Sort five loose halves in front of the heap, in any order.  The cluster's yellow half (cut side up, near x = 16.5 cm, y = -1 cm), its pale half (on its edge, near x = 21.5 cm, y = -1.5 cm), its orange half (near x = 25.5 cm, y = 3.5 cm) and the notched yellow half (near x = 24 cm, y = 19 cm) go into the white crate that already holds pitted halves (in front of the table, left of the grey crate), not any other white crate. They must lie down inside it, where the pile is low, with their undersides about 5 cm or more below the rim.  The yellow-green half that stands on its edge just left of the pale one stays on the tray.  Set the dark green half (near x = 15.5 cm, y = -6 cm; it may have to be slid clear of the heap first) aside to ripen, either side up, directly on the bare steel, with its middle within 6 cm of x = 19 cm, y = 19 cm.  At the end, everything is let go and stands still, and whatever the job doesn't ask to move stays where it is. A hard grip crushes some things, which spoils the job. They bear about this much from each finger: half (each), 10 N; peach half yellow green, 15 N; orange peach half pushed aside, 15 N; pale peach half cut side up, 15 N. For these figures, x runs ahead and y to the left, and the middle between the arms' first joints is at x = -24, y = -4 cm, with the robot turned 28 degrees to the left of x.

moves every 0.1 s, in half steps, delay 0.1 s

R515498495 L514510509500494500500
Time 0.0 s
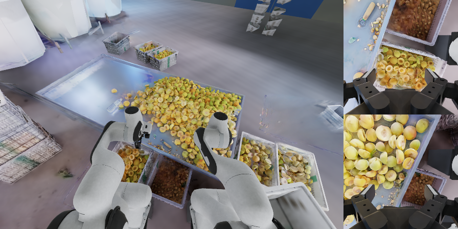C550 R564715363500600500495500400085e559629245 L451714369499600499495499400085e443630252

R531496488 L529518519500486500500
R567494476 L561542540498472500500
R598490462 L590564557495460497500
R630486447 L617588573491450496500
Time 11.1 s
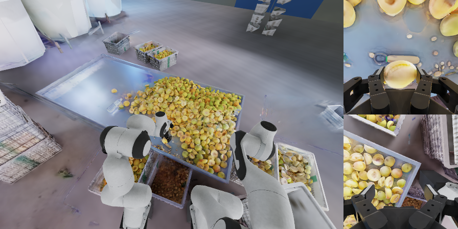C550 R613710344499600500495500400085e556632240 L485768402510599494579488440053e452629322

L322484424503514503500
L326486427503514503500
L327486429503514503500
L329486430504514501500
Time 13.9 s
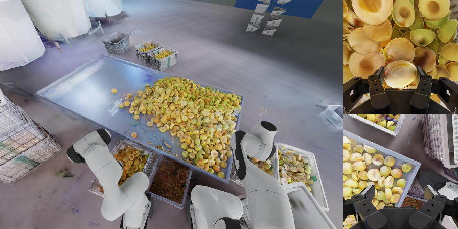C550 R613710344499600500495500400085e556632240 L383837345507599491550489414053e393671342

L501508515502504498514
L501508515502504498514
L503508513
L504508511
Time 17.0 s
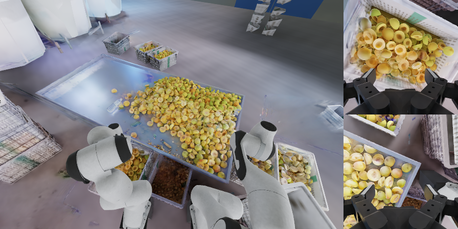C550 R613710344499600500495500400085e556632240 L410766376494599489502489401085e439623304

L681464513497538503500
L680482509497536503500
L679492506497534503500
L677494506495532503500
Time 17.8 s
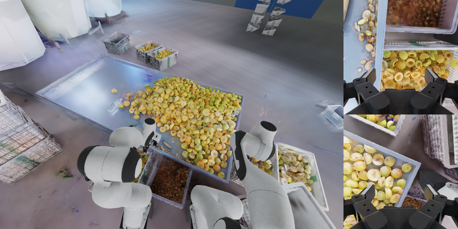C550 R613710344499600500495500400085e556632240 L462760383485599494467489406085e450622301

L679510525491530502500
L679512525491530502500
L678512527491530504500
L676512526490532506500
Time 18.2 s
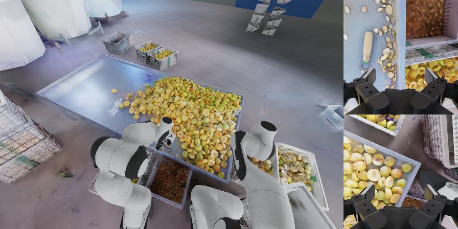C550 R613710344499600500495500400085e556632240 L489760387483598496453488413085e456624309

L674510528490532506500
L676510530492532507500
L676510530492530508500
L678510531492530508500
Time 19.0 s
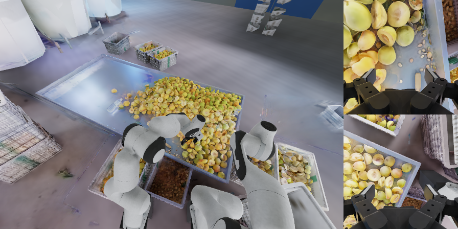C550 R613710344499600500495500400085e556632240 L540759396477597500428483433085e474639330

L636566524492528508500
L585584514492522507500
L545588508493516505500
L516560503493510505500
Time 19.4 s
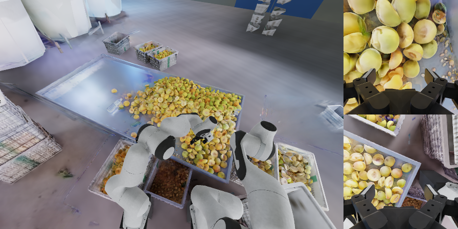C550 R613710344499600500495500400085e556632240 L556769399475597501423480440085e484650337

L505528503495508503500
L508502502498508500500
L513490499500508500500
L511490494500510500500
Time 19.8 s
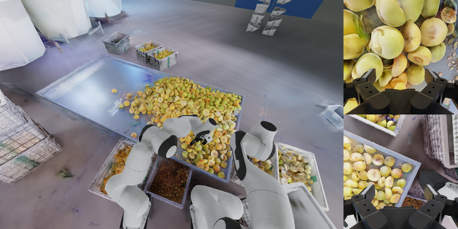C550 R613710344499600500495500400085e556632240 L555774400474597500423479440085e486654340

L508492492500508500500
L504496493
L499496494
L495498497
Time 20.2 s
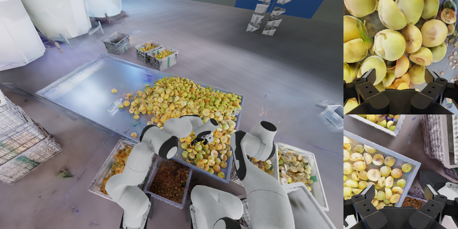C550 R613710344499600500495500400085e556632240 L557773400474597501421479443085e487654340

L495498497
L495500497
L497500495
L497500493
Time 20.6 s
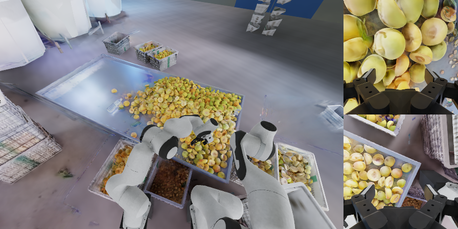C550 R613710344499600500495500400085e556632240 L557773400474596501421479443085e487654339

L497500493
L497500493
L499500494
hold
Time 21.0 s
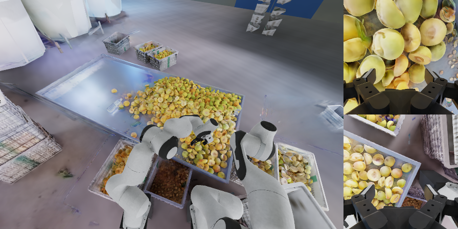C550 R613710344499600500495500400085e556632240 L556773399473596501421479443085e487654339

hold
hold
hold
hold
L501514504500502502460
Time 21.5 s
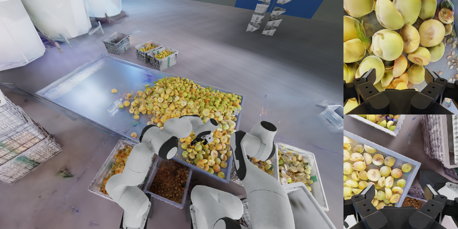C550 R613710344499600500495500400085e556632240 L556773399474596501421479443085e487653339

L500528508500504502460
L496538507500504502460
L494546507500502502468
L498542508502502502484
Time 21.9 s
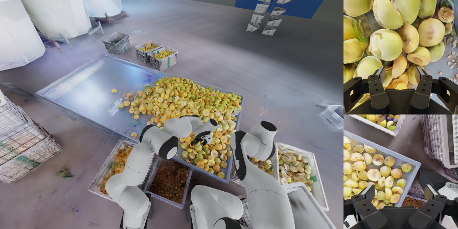C550 R613710344499600500495500400085e556632240 L555775399473596500421478443044e487654339

L498538508502502502492
L500534508
L500530508
L498530508502502502500
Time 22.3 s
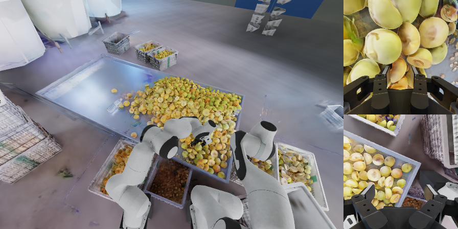C550 R613710344499600500495500400085e556632240 L554778399473596499421477443037e487655340

L497530505
L497532505501502504500
L500526508
L502522509
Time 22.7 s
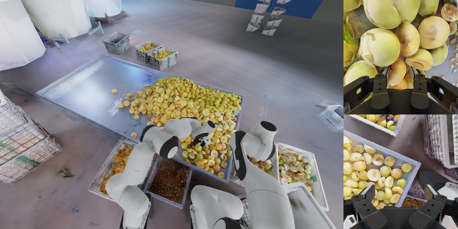C550 R613710344499600500495500400085e556632240 L553781398472596498421476443037e487656341

L504518511
L506516511
L506514511
L506514511
L506514511
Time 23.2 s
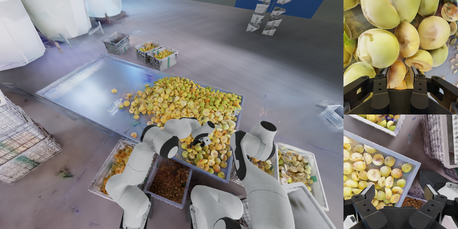C550 R613710344499600500495500400085e556632240 L553782398472596498421476444037e488656341

L508510512
L508506510
L507502508
L505500503
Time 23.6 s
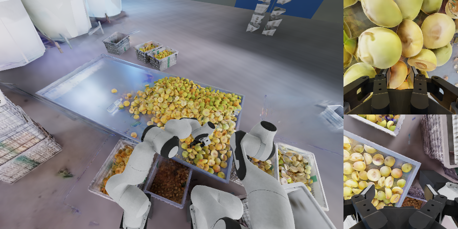C550 R613710344499600500495500400085e556632240 L553783399472596499420476444037e488658342

hold
hold
hold
hold
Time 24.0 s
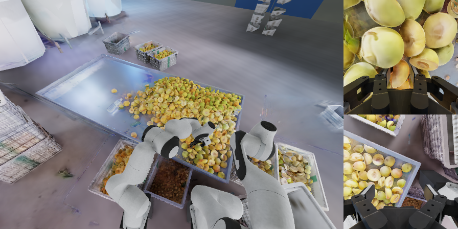C550 R613710344499600500495500400085e556632240 L554783399472596500420476444037e488658342

L498502498500500500487
L498500498500500500487
L498500498500500500487
hold
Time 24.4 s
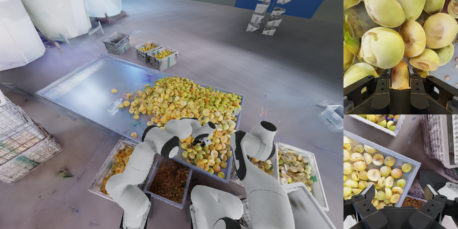C550 R613710344499600500495500400085e556632240 L554783399471596500420476444024e488658342

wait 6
L492488492498500502500
L483480486497500503500
L481468484
L477458483
L480446481
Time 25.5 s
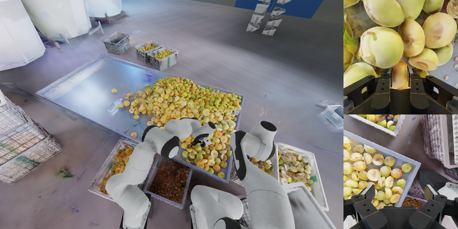C550 R613710344499600500495500400085e556632240 L553782399471596500421476444024e488657341

L478436481
L481422484
L483412482496500499500
L487416483
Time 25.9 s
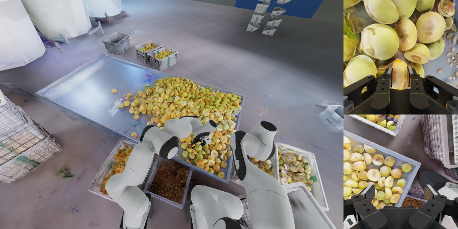C550 R613710344499600500495500400085e556632240 L553774400469595502421476444024e487653339

L490424481495500495500
L488450479493500494500
L486472479491500496500
L485488476490502498500
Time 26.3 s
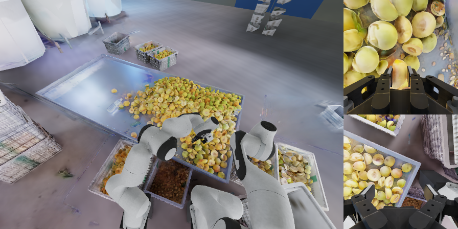C550 R613710344499600500495500400085e556632240 L553765401470595504421478442024e485650336

L487494477488502497500
L489496477490502498500
L488494479490502498500
L489492483492502498500
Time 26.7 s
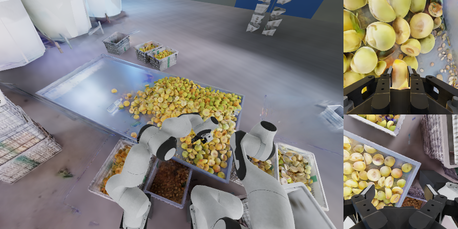C550 R613710344499600500495500400085e556632240 L553765399471596502421477443024e484649336

L490490490494502499500
L493490494
L497494497
hold
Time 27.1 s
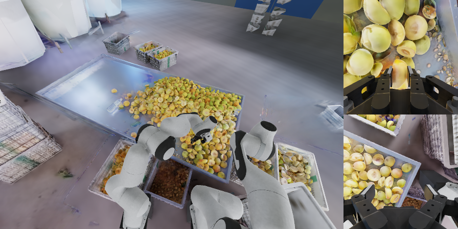C550 R613710344499600500495500400085e556632240 L551764398471596500421476444024e483648336

hold
L504504501
L504504501
L503504503
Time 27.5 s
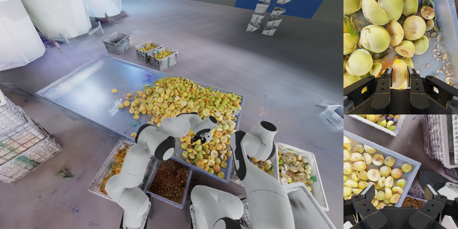C550 R613710344499600500495500400085e556632240 L551764397471596500421476444024e482647335

L503504503
L503504503
L503504503
L503504503
L503504503
L486504497500498498500
L467504493
L425502479499492496500
L386498469499488494500
L347490458502486492500
L323482449502486490500
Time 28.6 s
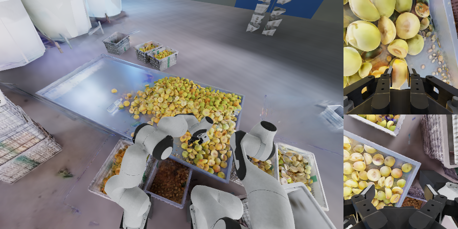C550 R613710344499600500495500400085e556632240 L540767395473596496423475441024e477642333

L310478442504486491500
L305478437504486491500
L308480433504486491500
L312482432505486489500
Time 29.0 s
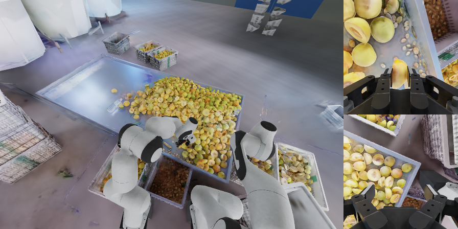C550 R613710344499600500495500400085e556632240 L514766388477597492428478435024e465632323

L316484435505486489500
L318486436505486489500
L319486438504484491500
L323486439506484491500
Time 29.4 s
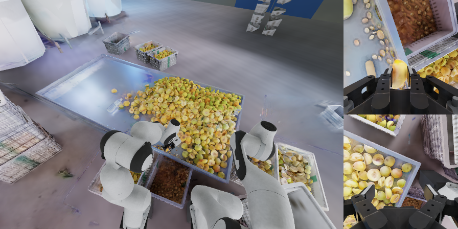C550 R613710344499600500495500400085e556632240 L486766381482598489432480429024e456625310

L325486439506486491500
L329486440506486489500
L329488438505486489500
L331490439506486489500
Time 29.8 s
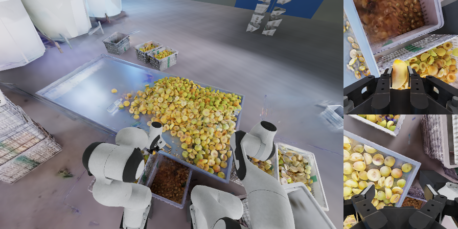C550 R613710344499600500495500400085e556632240 L460765373487598487438482424024e449622299

L335502439506484489500
L339514440506484489500
L347540440504484491500
L354564439504484493500
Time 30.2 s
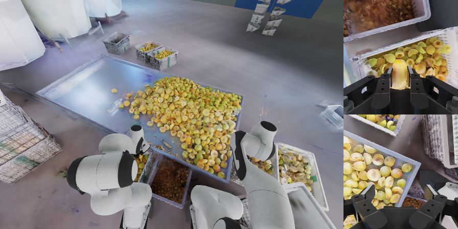C550 R613710344499600500495500400085e556632240 L434767365495599487445486417024e444621293

L376598442502484492500
L393630446500484492500
L420660452497484493500
L440682456493484494500
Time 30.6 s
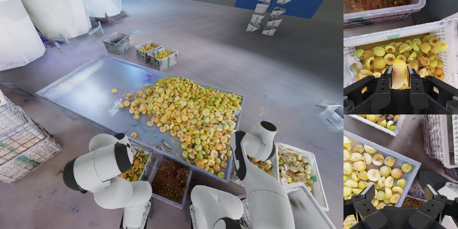C550 R613710344499600500495500400085e556632240 L417780357502599490454492411024e437625305

L460698460493488496500
L474704470491488496500
L484706478493490492500
L487704483496490491500
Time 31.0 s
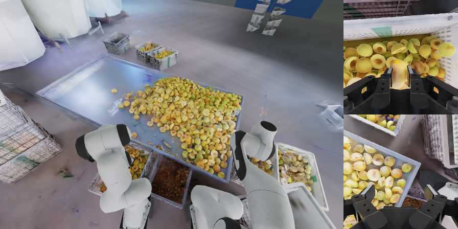C550 R613710344499600500495500400085e556632240 L412806349505599486461489409024e425639333

L488682489499494494500
L490658492
L494620499
L499588506
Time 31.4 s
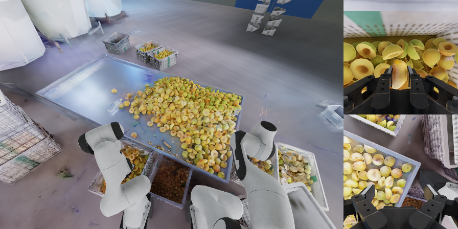C550 R613710344499600500495500400085e556632240 L410830345508598484465488407024e410662349

L499560512
L499544514506504499500
L499526514506504499500
L499516512506504499500
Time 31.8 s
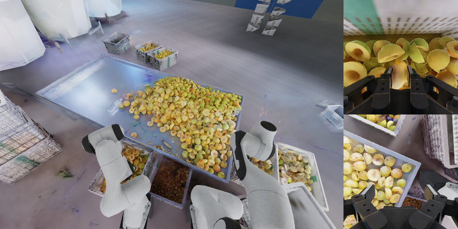C550 R613710344499600500495500400085e556632240 L410838345508598484465488407024e407671353

L499508512504504499513
L502506511504504499513
L502504511504504499512
L502504509504504499500
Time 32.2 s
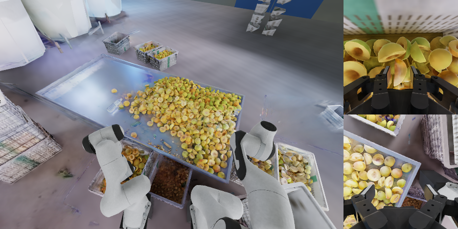C550 R613710344499600500495500400085e556632240 L410838345508598484465488407036e407672353

L502504509
L501504504
L502504502
L502504500
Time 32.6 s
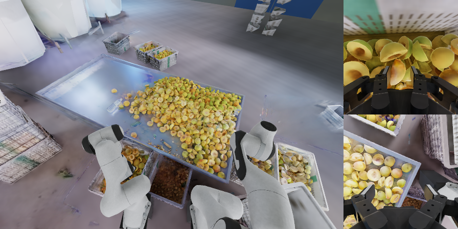C550 R613710344499600500495500400085e556632240 L410838346508599486463490408036e406673353

hold
hold
hold
hold
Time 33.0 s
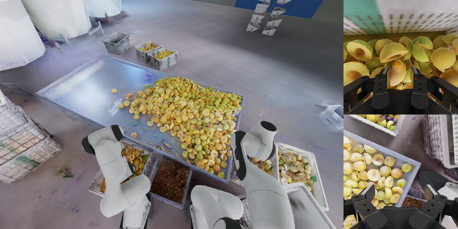C550 R613710344499600500495500400085e556632240 L410839346508599486463490408036e406672353

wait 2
L501480504
L503460507
L505416513
L508372518
L514324519495490497500
L519292518490484498500
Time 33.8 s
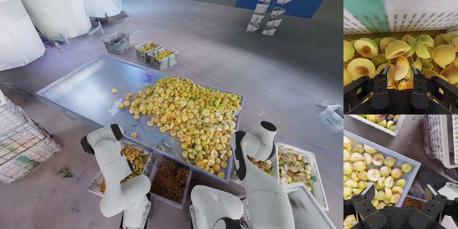C550 R613710344499600500495500400085e556632240 L410831350508599487463491408036e410663348

L523274517486478497540
L526268514486474499540
L539274510486472499540
L553284512488470497535
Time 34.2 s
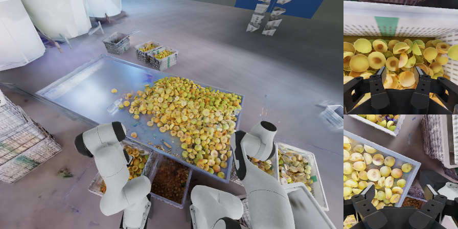C550 R613710344499600500495500400085e556632240 L410801356511598481472485405063e424638330

L577304515488470497522
L595320517486470497509
L620348520486468497500
L642370527484470497500
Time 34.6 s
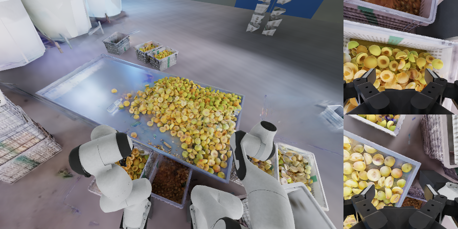C550 R613710344499600500495500400085e556632240 L420774361516596477487479403085e438624308

L663404534485470495500
L680430539485470493500
L690458539485470493500
L692476538485472493500
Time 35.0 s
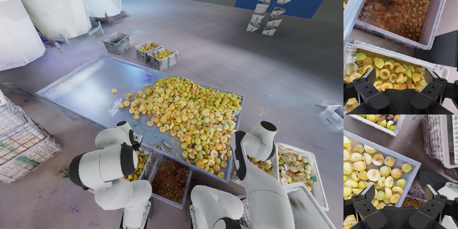C550 R613710344499600500495500400085e556632240 L443762368519595475500474403085e445622298

L692484538486472491500
L690492538484474490500
L688496539482474490500
L690498541479474491500
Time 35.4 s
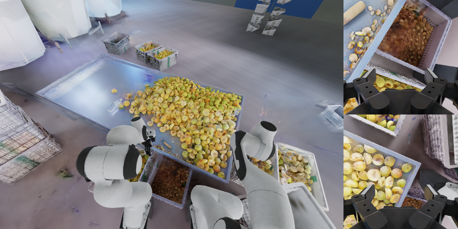C550 R613710344499600500495500400085e556632240 L469760375524594474511471405085e449622302

L691498542479474491500
L693498542479474491500
L693498542480474489500
L691496542480472489500
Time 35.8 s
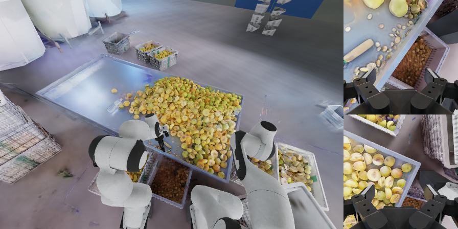C550 R613710344499600500495500400085e556632240 L496759382529591472521465409085e453625313

L691496544481472492500
L691496544481472492500
L693498544481474492500
L695500543481474492500
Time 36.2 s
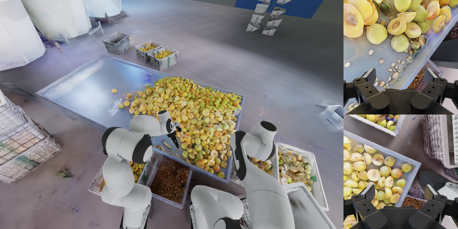C550 R613710344499600500495500400085e556632240 L522758390535589470531458415085e458631324

L684526528483476492500
L673548515485478493500
L632562494489484494500
L596566482491490496500
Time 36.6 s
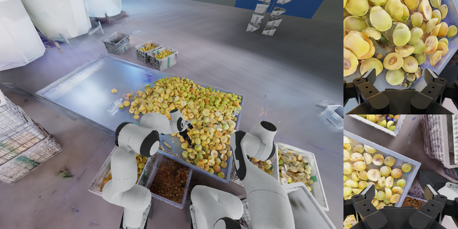C550 R613710344499600500495500400085e556632240 L545764394540587469538454420085e465638334

L559542482493494496500
L536516487493494496500
L524494491495494497500
L520484492497494497500
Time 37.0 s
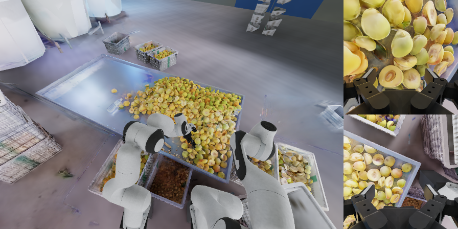C550 R613710344499600500495500400085e556632240 L550771393540586468539453421085e469643340

L519482490497496497500
L517484487497496497500
L514486485
L509488486
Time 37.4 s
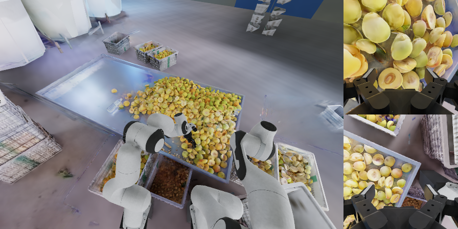C550 R613710344499600500495500400085e556632240 L552770393542585468539451422085e469643339

L503490488
L497492493
L493496494
L491500496
